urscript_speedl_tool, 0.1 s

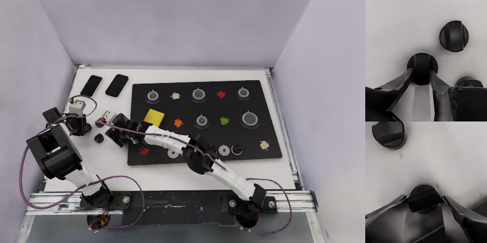R -277 957 460, -66 67 34, 47 2 88, 44. L -447 950 505, 12 70 70, 99 -1 -17, 17. Camera 992, 2 87 50, 100 -2 0

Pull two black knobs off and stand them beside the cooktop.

speedl(in_tool([0.004, 0.003, -0.001, 0.00, 0.00, 0.00]), a=5) # right
rq_move(255) # right
speedl(in_tool([0.000, 0.000, 0.000, 0.00, 0.00, 0.00]), a=5) # left
rq_move(255) # left
